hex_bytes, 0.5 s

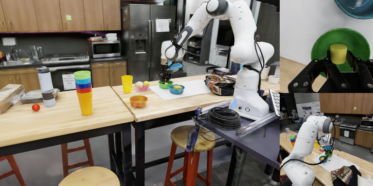R 203 470 1452, 0 100 0, -74 0 -67, 43. Camera 510, 0 35 94, 100 1 0

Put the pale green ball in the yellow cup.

7988766157EE7FE7963A3
